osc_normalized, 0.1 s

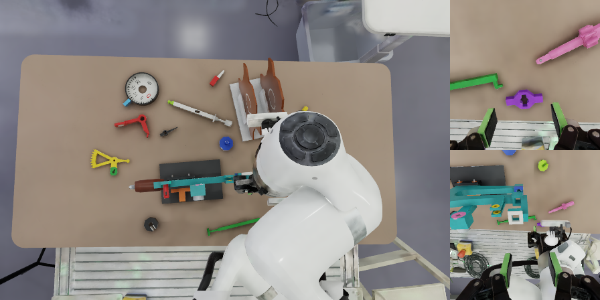R 452 -116 332, -20 -2 -98, 9 -100 0, 48. L 305 -198 34, -1 0 -100, 13 -99 0, 69. Camera 476 10 1020, 8 -6 -99, 0 -100 6

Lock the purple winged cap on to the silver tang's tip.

[0.000, 0.000, 0.000, 0.000, 0.000, 0.000, -0.20, -0.001, -0.001, -0.025, 0.000, 0.000, 0.000, -0.71]
